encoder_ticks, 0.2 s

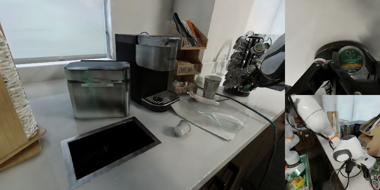R joints -41 21 0 -126 -13 178 14, 515 -436 63, 36 -34 -87, 68 73 0, 50. Camera 267 487 351, 73 -54 -43, -58 -81 4
1576,2286,2046,613,1902,4068,2203,50

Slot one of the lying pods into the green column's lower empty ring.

1567,2304,2054,634,1905,4069,2194,10
